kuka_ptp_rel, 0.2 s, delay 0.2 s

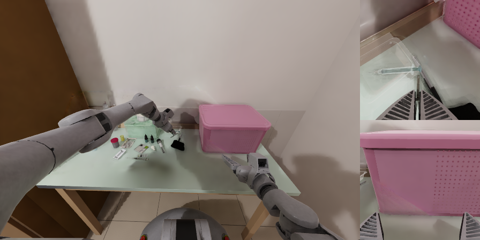R joints -114 0 5 -147 3 -34 3, 331 -256 118, 94 0 -34, 0 -100 0, 118. L joints 3 22 65 -53 -42 51 -26, 608 71 57, 43 -38 -82, -67 -74 -1, 5. Base. Camera -119 25 597, 86 0 -50, 0 -100 0

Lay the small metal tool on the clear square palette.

L: PTP_REL {A1 -0.08, A2 0.05, A3 0.19, A4 -0.14, A5 -0.27, A6 0.00, A7 0.13}
L: GRIP(0.0)
